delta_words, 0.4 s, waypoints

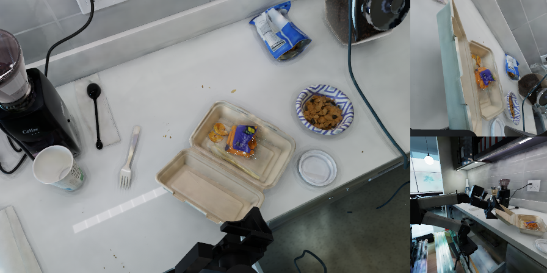R 84 670 108, -7 39 92, 46 -80 38, 74. Camera 776, 0 91 41, 100 0 0

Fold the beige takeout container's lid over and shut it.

R right 2 up 40 away 25 tipnear 3 ccw 8 tipleft 22 close 1
